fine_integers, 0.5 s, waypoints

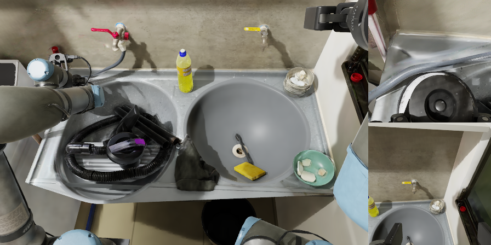R 260 -229 729, 80 -18 -57, -14 -98 11, 87. L 682 540 90, 55 5 -84, 8 -100 0, 60. Camera -109 -12 996, 55 7 -83, 6 -100 -5
26003,-22898,72857,26424,-1116,13603,8735,68210,53967,9050,-29828,-1165,-8916,6004

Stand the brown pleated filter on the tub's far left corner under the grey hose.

26003,-22896,72858,26424,-1115,13603,8737,70727,54682,8257,-29827,-1178,-8893,8759
